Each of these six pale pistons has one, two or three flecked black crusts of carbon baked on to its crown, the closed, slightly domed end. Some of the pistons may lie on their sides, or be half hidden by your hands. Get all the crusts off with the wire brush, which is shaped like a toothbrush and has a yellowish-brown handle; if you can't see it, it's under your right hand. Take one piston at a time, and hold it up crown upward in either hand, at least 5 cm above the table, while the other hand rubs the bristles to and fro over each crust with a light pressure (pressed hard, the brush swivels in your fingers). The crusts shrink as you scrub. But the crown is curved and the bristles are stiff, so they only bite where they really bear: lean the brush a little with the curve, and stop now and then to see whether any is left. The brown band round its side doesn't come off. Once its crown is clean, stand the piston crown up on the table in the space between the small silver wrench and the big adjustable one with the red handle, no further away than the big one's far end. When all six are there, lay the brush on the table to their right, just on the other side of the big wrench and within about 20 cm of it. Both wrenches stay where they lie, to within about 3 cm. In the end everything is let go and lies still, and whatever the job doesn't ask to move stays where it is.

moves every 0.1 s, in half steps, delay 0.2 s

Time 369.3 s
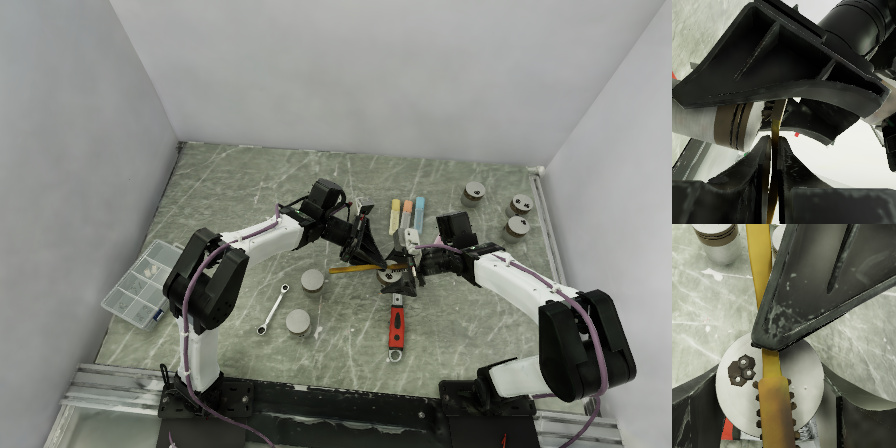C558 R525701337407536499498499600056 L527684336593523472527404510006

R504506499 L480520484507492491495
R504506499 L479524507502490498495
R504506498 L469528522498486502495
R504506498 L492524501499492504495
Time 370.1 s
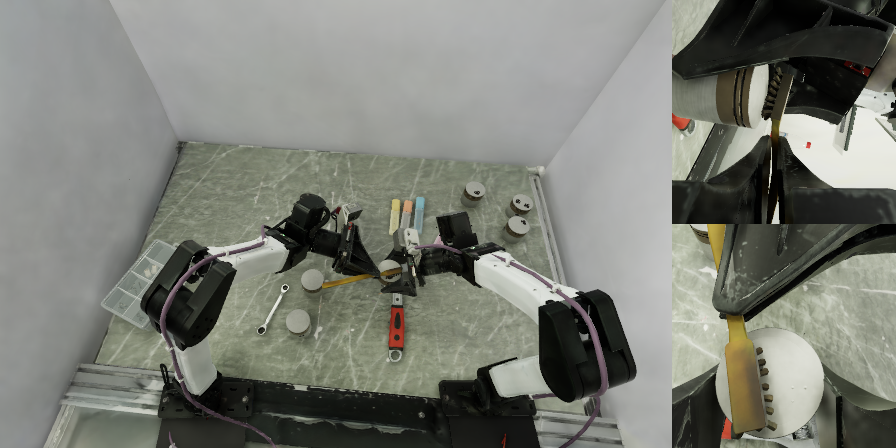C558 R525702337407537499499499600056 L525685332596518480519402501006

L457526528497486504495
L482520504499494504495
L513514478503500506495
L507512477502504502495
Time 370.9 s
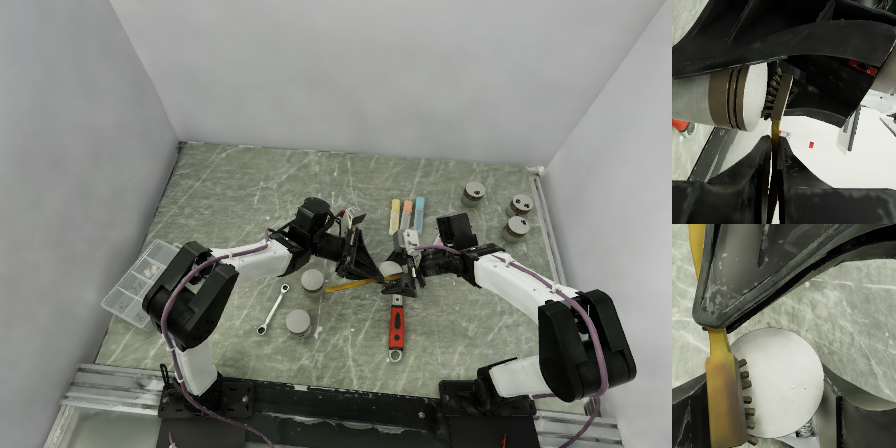C558 R525703337407538500499500600056 L526686331596519480519402501006

R498496500 L513510476504502503495
R498496500 L507510475504502501495
R498494500 L490508485
R498494500 L468512500500498500495
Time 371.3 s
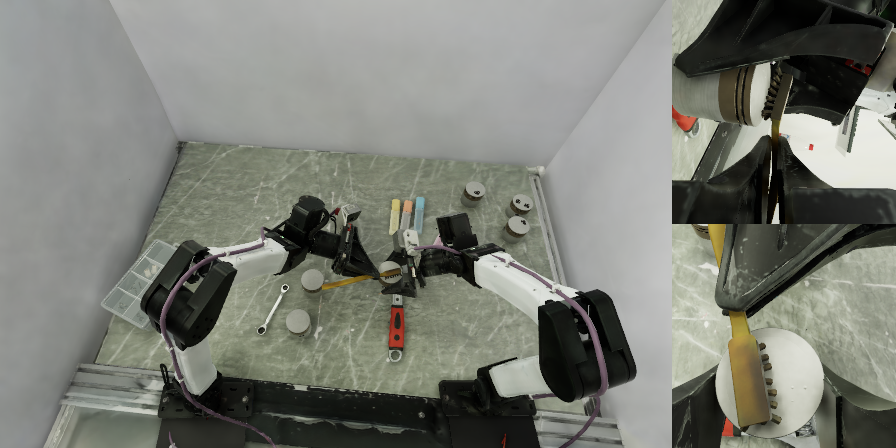C558 R525703337408538500500500600056 L524686332597518481518402501006

R498494500 L453516510496496501495
R498496500 L452500504494498501495
R498496502 L455484498490498503495
R498496502 L453480492483498508495
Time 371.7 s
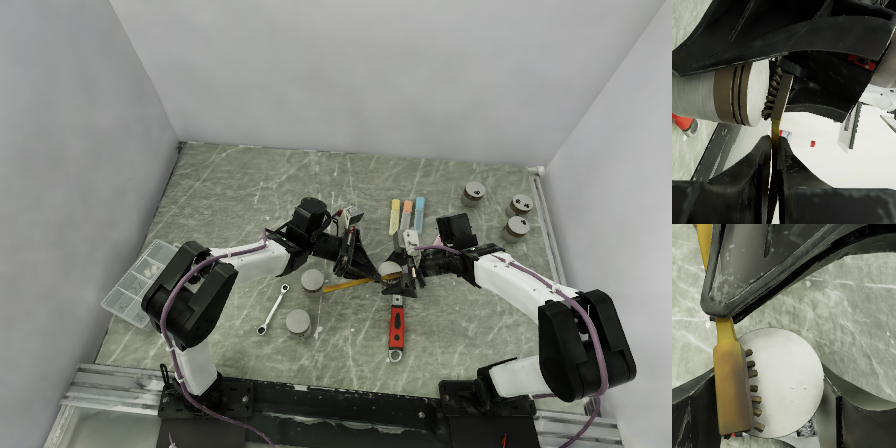C558 R525703337407538499499500600056 L524686331596517480518402500006

R498496502 L448478489477500509495
L445474497479500507495
L448468505480500503495
L462468503488500500495
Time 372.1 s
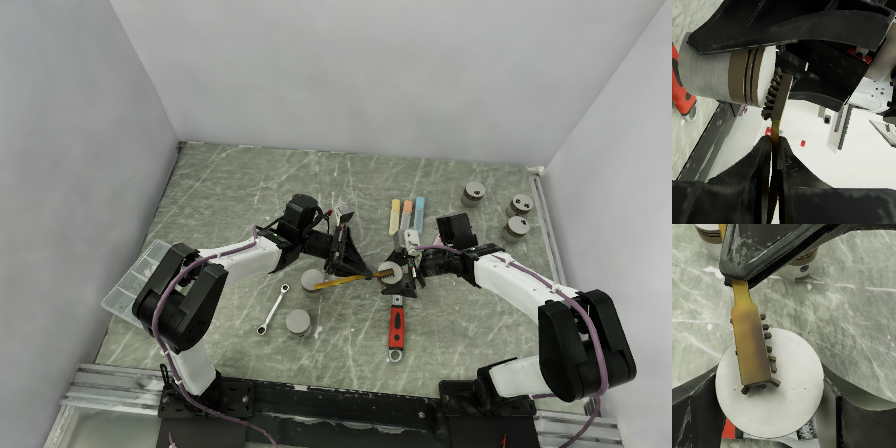C558 R525702336407537499499500600056 L519685332596520481522403509006

L476470499494502497495
L485472492499504496495
L489470491503506494495
L489470493503504494495
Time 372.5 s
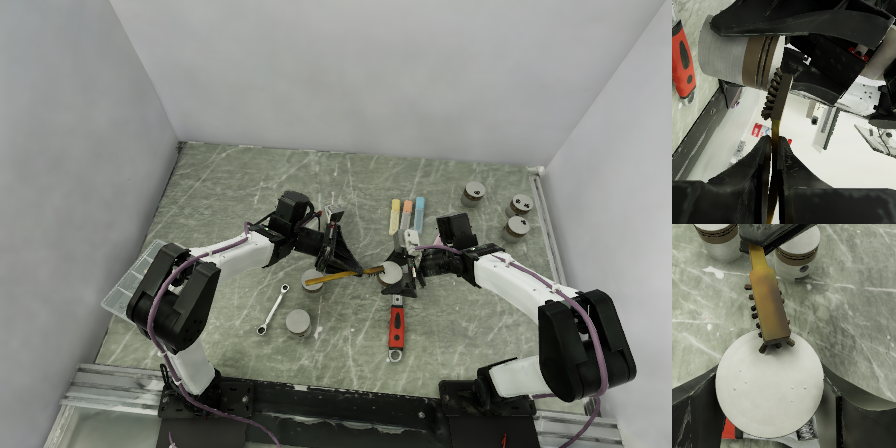C558 R525702336407537499499500600056 L515684334596521482525405517006

L489470493505504493495
L489474495505504493495
L492482497503502496495
L496494501
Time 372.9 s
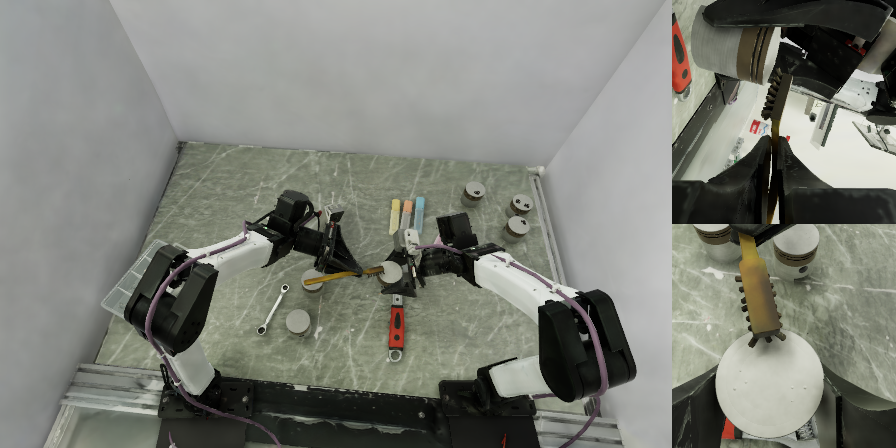C558 R525702337407537499499500600056 L514682333596520480524404517006

hold
L500504500
L500504502
L500504502
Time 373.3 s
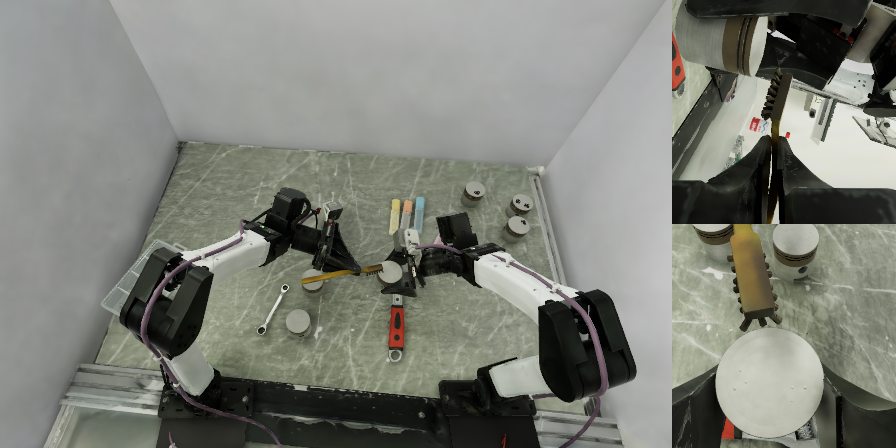C558 R525702337407537499499500600056 L513680333596519480522404515006

L500504502
L500504502
L500504502
L500504502
L500504502
hold
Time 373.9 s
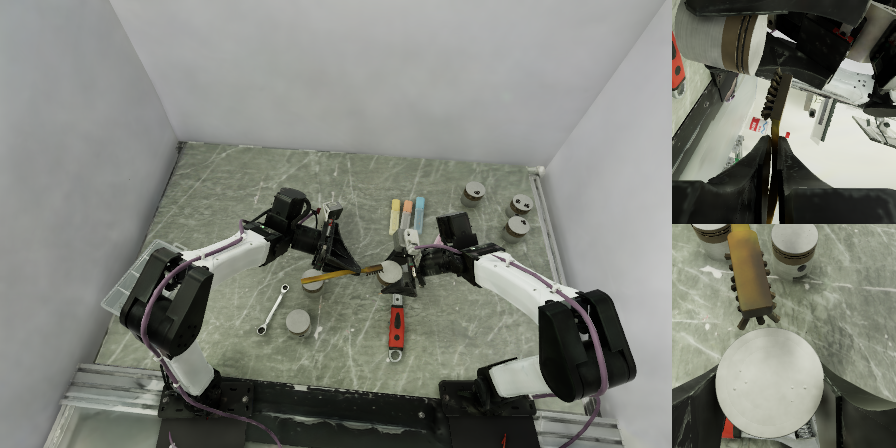C558 R525702337407537499499500600056 L513680333596519480522404515006

R478502531504518499490 L469506496498498502495
R454504564508538499490 L438506488496496502495
R417526561504546498490 L391502486494486503495
R391552542496546499490 L360498476494482501495
R378572524488538498490 L346490482496476499495
R379586518485534496490 L349486489496474499495
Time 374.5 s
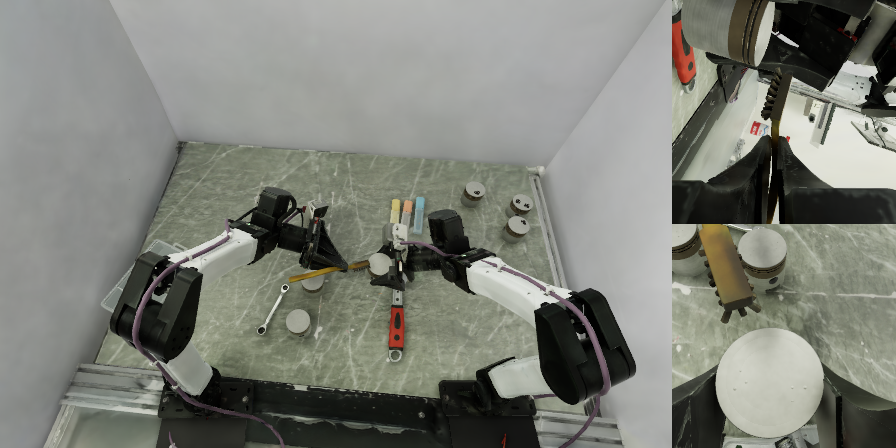C558 R517702342408538511510496599056 L504680335597520486522404516006

R418574519490528497490 L380492493496478499495
R448554523498522500490 L408496492494484497495
R476530531504518503490 L454496486494496497495
R488524530509514505490 L484490484497502494495
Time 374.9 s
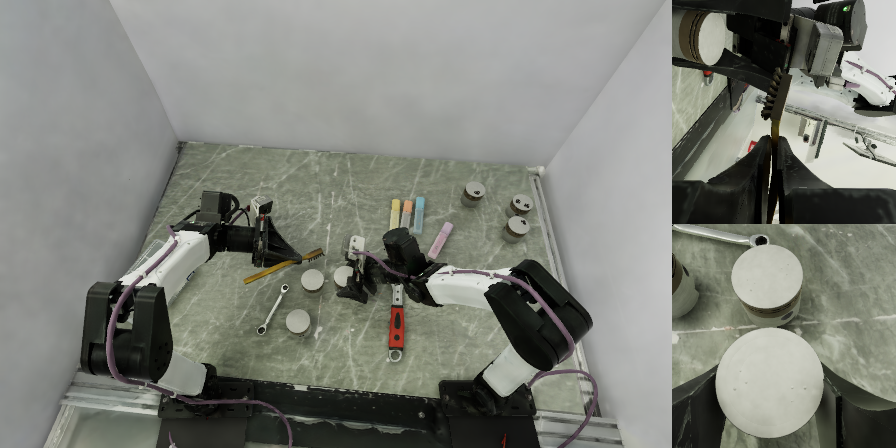C558 R500716340412545515519504598056 L480678339598521505519404518006

R495528521506510503490 L500492484497506494495
R498536512504506501490 L504496485495504495495
R501540504 L504496487495504495495
R504540499 L505496489495504495495
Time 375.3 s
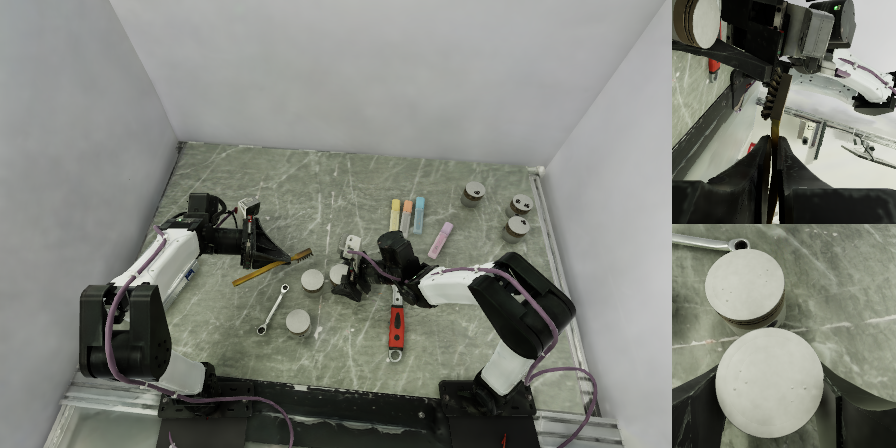C558 R498718343412543521524503597056 L476677338598521507519404519006

R506534497 L503496490495504495495
R507528495 L503498492
R507526495499504496521 L501500496
R507526495498504496521
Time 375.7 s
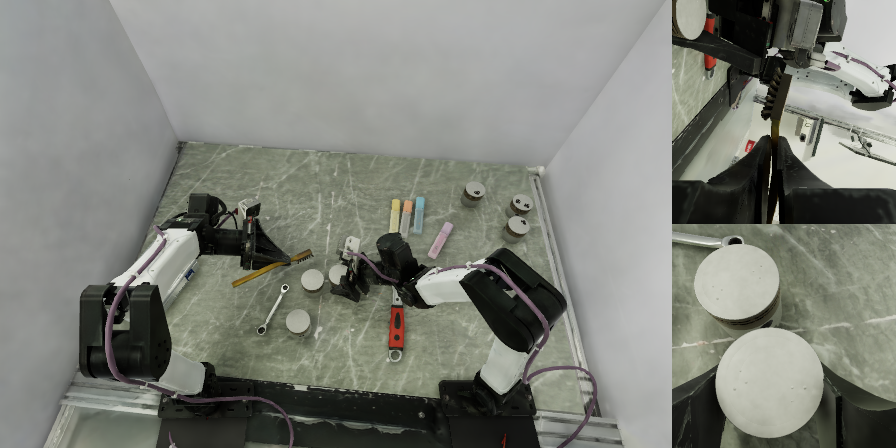C558 R498720344412542521524503597056 L476676337598519506518403519006

R507528495498504496520
R509530493497502494500 L500504502
R509532491495502495500 L500504502
R511532491495502493500 L500504502
